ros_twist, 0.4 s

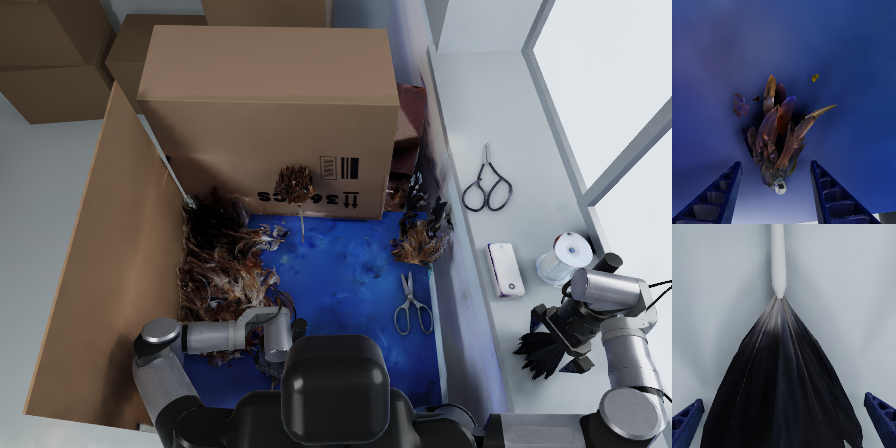R 198 -550 236, -14 2 -99, -91 -38 12, 103. L 196 153 17, -17 13 -98, -38 -92 -6, 47. Camera -28 -31 1312, 49 -1 -87, -4 -100 -1

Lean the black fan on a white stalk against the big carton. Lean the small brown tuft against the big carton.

right_twist: {linear: {x: -0.001, y: -0.001, z: 0.001}, angular: {x: 0.00, y: 0.00, z: 0.00}}
right_gripper: {position: 0.097}
left_twist: {linear: {x: 0.001, y: -0.002, z: 0.002}, angular: {x: 0.00, y: 0.00, z: 0.00}}
left_gripper: {position: 0.040}
